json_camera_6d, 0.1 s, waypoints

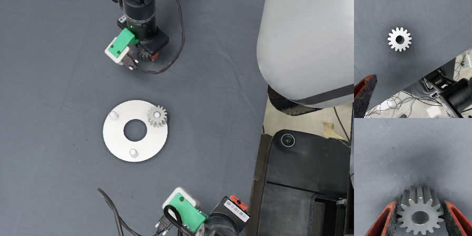R -67 -156 903, -2 36 93, -72 -66 23, 42. L 64 179 684, 5 2 100, 64 -77 -1, 90. Camera 831, 0 -32 -95
{"right": {"position": [-0.067, -0.156, 0.903], "rotation": [-0.696, 0.665, -0.270, -0.717, -0.656, 0.234], "gripper": 0.042}, "left": {"position": [0.064, 0.179, 0.684], "rotation": [-0.767, -0.640, 0.051, 0.640, -0.768, -0.015], "gripper": 0.090}}

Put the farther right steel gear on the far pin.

{"right": {"position": [-0.075, -0.152, 0.875], "rotation": [-0.684, 0.676, -0.276, -0.729, -0.646, 0.224], "gripper": 0.030}, "left": {"position": [0.064, 0.179, 0.684], "rotation": [-0.767, -0.640, 0.051, 0.640, -0.768, -0.015], "gripper": 0.090}}
